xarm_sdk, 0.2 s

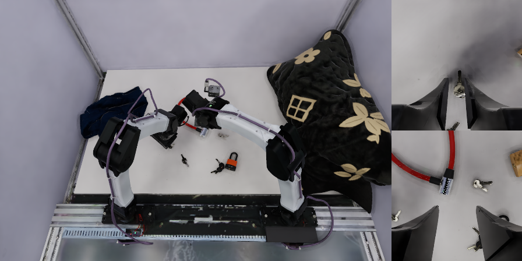R 348 -9 146, 62 -9 -78, -14 -99 0, 54. L 312 189 19, 24 40 -89, 83 -55 -3, 22. Camera -163 2 965, 50 5 -87, 2 -100 -4
right.set_servo_cartesian([347.7, -8.9, 146.3, -179.9, -38.5, -8.1])
right.set_gripper_position(525)
left.set_servo_cartesian([312.0, 188.6, 19.1, -178.3, -27.3, 55.5])
left.set_gripper_position(213)

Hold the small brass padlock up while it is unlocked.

right.set_gripper_position(532)
left.set_servo_cartesian([313.6, 188.0, 15.3, -178.7, -27.6, 55.7])
left.set_gripper_position(212)
